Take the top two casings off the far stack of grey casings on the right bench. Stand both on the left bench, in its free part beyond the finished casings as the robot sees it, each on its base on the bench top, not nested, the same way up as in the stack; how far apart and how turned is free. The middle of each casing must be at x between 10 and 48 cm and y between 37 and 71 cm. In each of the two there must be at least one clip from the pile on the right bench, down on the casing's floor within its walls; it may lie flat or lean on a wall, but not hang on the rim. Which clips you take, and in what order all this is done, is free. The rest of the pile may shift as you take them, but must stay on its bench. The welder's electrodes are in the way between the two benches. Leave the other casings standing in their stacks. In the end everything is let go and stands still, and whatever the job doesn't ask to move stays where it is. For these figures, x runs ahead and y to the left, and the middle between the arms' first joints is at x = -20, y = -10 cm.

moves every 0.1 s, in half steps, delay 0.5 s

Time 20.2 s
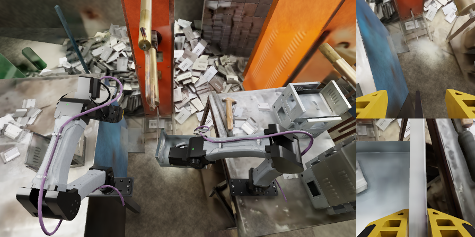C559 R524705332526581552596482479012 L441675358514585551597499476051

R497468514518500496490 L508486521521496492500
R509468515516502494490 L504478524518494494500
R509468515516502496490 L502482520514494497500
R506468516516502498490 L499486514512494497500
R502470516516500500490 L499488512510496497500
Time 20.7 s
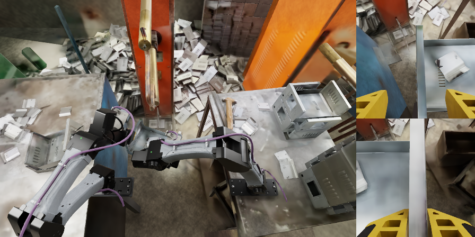C559 R496710333520582554594499466012 L449691349524577559593500463051

R500472516516500500490 L499490510508496497500
R500476516516498500490 L501494506
R499480514514498501490 L498496504
R499486512510498501490
R499490508506500501490
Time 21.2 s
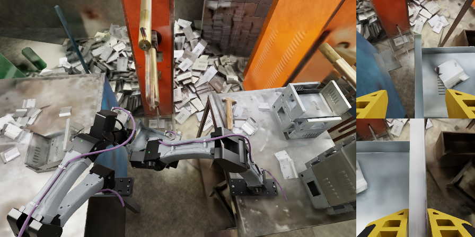C559 R497709333523581553594497465012 L450690351524574563594500465051

R500492504
R500494502
R500496500
hold
hold
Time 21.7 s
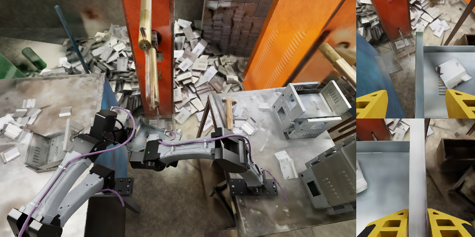C559 R497707335523578558594498465012 L450689352524572565594500466051

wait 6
L504528500500502500493
L506556501500502498493
L508578503502502496500
L511574509505502493500
L513550515509502493500
L514532519511502493500
L514504519511502493500
